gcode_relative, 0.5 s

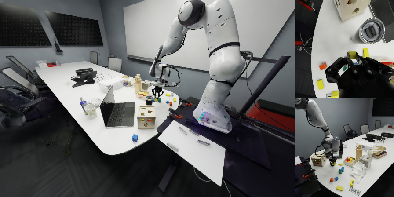R 452 -60 107, -5 25 -97, 95 31 3, 29. Camera 1 611 610, 55 -64 -54, -75 -66 3

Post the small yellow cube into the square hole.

G91 G1 X-16.9 Y57.3 Z82.7 A-0.4 B0.0 C7.3 S0.0
